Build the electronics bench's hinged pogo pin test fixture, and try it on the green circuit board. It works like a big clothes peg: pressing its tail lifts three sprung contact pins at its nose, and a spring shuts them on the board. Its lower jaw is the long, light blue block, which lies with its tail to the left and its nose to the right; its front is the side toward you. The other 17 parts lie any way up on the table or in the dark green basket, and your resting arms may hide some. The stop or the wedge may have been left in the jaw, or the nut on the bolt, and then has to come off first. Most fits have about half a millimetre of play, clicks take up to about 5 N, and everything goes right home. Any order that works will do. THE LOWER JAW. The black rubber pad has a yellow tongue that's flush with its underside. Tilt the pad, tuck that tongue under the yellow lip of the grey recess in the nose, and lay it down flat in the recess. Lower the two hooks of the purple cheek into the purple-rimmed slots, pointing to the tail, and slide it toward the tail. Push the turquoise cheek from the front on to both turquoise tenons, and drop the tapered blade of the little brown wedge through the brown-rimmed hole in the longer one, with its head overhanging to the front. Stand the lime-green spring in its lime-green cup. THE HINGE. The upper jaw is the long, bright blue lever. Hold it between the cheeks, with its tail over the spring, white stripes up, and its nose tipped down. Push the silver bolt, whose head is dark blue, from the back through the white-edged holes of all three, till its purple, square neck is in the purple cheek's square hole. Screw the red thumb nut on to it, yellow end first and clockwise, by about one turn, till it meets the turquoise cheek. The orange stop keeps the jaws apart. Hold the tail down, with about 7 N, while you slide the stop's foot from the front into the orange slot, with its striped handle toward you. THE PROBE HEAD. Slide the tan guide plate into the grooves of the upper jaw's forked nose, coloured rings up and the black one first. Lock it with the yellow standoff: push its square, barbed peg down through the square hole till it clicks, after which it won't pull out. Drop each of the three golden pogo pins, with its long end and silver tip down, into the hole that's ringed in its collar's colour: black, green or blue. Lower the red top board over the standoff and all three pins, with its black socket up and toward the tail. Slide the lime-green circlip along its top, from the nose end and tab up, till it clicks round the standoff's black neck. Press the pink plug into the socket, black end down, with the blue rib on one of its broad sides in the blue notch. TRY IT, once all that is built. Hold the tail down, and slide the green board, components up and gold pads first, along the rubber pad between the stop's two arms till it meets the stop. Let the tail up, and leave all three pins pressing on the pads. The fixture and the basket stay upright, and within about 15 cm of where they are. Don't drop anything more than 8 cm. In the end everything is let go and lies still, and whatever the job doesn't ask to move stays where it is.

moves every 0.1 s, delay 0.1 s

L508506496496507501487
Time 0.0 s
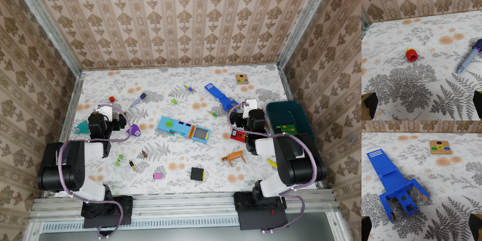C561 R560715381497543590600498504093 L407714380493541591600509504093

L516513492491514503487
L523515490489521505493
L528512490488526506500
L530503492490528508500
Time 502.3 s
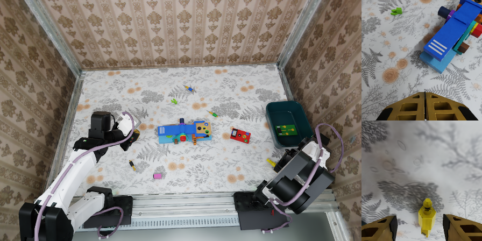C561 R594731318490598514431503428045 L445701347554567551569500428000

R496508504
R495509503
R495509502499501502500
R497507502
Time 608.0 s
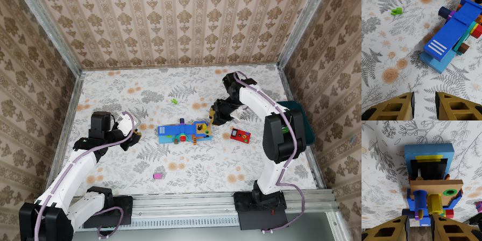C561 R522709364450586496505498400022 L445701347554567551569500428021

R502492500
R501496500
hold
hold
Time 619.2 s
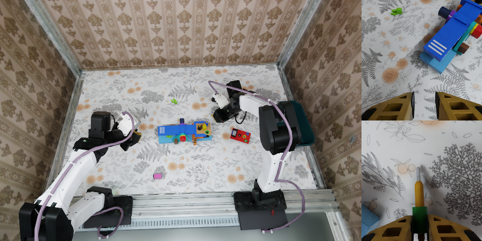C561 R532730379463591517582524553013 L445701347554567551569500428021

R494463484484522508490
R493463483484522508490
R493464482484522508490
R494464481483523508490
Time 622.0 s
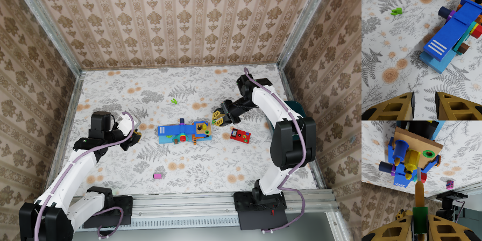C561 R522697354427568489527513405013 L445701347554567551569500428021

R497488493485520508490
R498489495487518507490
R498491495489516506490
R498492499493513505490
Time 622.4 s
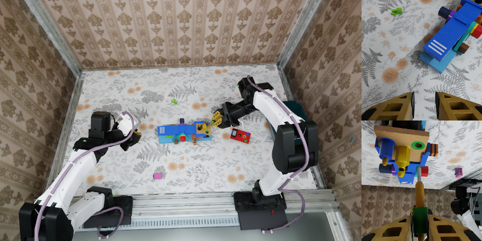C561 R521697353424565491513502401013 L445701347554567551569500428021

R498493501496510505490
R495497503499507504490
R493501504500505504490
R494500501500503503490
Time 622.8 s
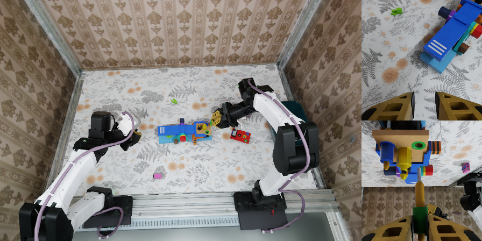C561 R521698355423563495506499400013 L445701347554567551569500428021

R493501500499502503490
R492504497497501503490
R492506495496500503490
R494508495496500502490
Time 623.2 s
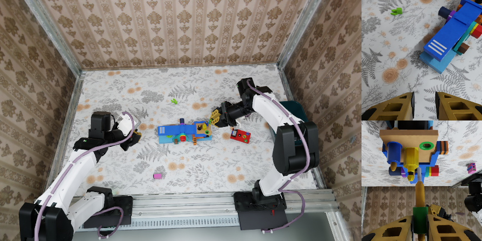C561 R519699356422563497505501400013 L445701347554567551569500428021

R495510495496501502490
R496509494496501502490
R496510493495501502490
R497510493495501502490
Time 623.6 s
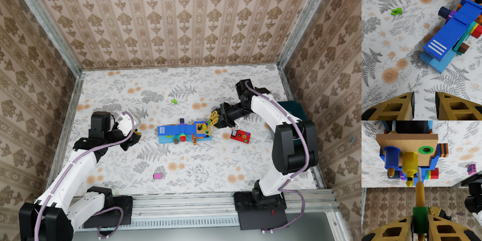C561 R519701356422563496505500400013 L445701347554567551569500428021

R497509493495500502490
R497507493496500502490
R497504494497500502490
R497503494497500502490
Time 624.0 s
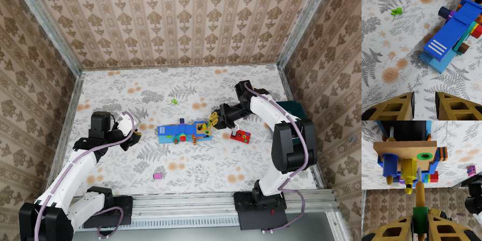C561 R519703356422563496505499400013 L445701347554567551569500428021

R497502493497500502490
R497502493497500502490
R498502494497500502490
R498500497
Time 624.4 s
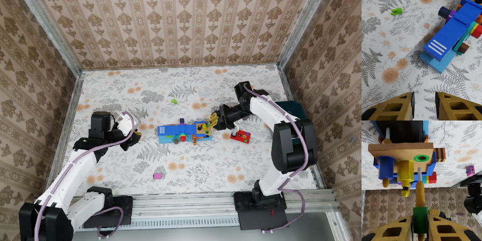C561 R518703354422562494505497400013 L445701347554567551569500428021

hold
hold
hold
hold
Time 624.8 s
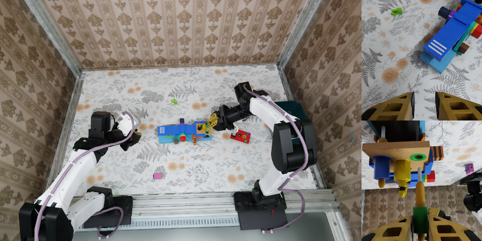C561 R518703354421561494505496400013 L445701347554567551569500428021

hold
R501503503502501498490
R501506505505501497490
R500507502504500497490
R500506500503500496490
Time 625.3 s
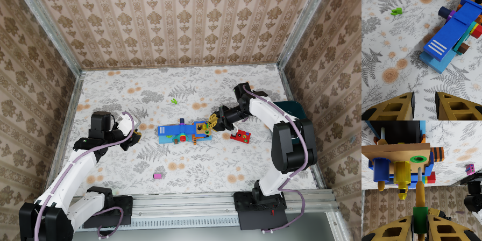C561 R518705354421561494505496400013 L445701347554567551569500428021

R501503500503500496490
R503502501503501496490
R504502503503501497490
R504502505504501497490
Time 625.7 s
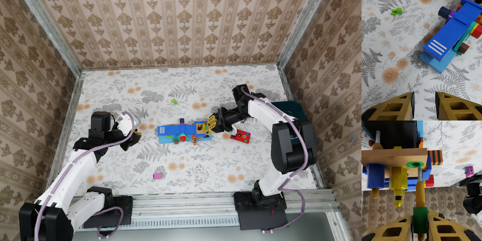C561 R517706353421561493505496400013 L445701347554567551569500428021

R504502505504501497490
R504504504503501497490
R504505503503501497490
R504506503503501497490
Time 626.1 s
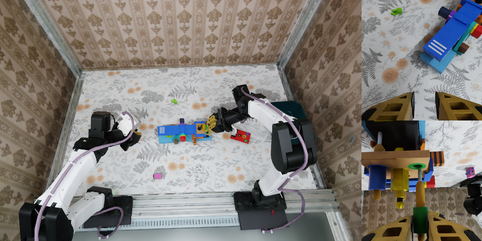C561 R517707353421561494505497400013 L445701347554567551569500428021

R504506503502501496490
R504506502502501496490
R504505502502501496490
R504505502502501496490
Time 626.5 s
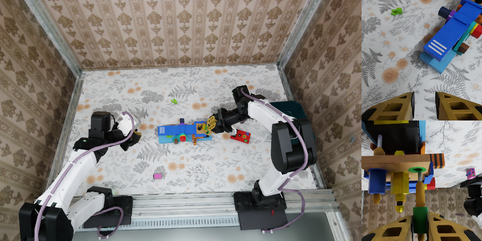C561 R517708353421561495505498400013 L445701347554567551569500428021

R504504502501501496490
R504503502501500496490
R504503502501500496490
R504503502501500496490
R504503502501500496490
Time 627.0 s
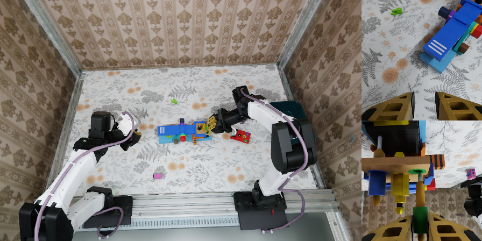C561 R517708353421562495505498400013 L445701347554567551569500428021

R504503502501500497490
R504503502501500497490
R503502502501500497490
R503502502
R502501501
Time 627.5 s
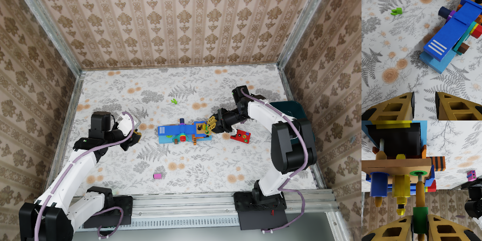C561 R518709354424565496504498400013 L445701347554567551569500428021

R499497500
R498496500
R498496500
R498497500
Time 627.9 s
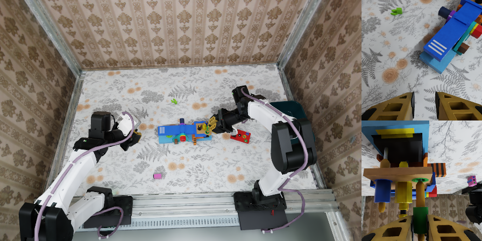C561 R518709354425566496504499400013 L445701347554567551569500428021

R498497500
R498497500
R497497499
R497498499
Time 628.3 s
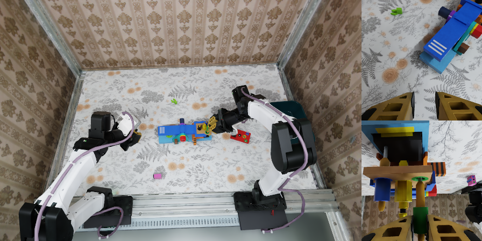C561 R518709354424565496505499400013 L445701347554567551569500428021

R498499500
hold
hold
hold
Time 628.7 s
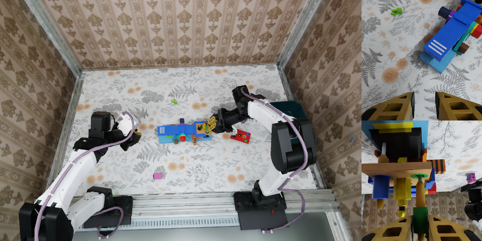C561 R518708354423564495505498400013 L445701347554567551569500428021

hold
R500502502502500500508
R500504503
R500505503
R500507502
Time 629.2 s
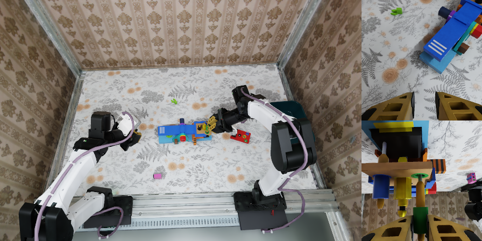C561 R518709354423564496505499400014 L445701347554567551569500428021

R501508501
R501509499
R501510498
R500511498
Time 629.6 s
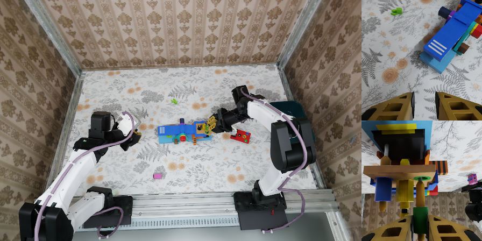C561 R518710355423564496505499400014 L445701347554567551569500428021

R500511498
R501512497
R501510497
R501509498
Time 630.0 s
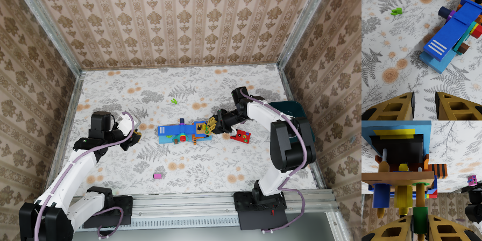C561 R518711354423564496505499400014 L445701347554567551569500428021

R501508498
R501508499
R501508498
R501508498
R501507499
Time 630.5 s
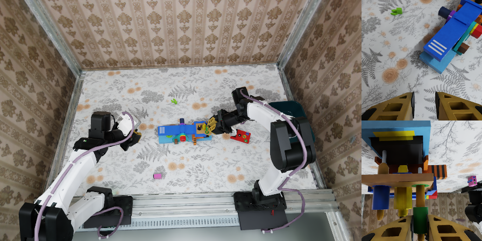C561 R518711354423563496505499400014 L445701347554567551569500428021

R501506499
hold
hold
hold
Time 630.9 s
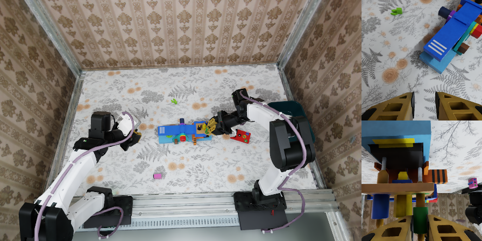C561 R518713354423563496505499400014 L445701347554567551569500428021

R500500500500500500514
R500500500500500500508
hold
hold
